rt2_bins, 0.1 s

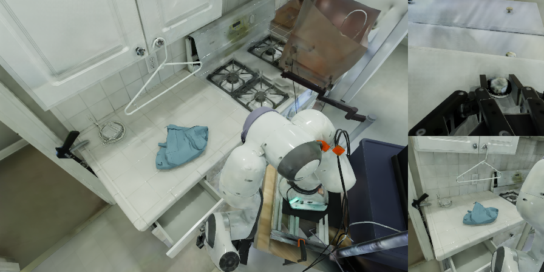R 365 278 -136, 35 -37 -86, 48 86 -17, 31. Camera 314 468 955, 15 -53 -84, -96 -27 0

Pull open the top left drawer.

0 121 132 128 128 128 128 254
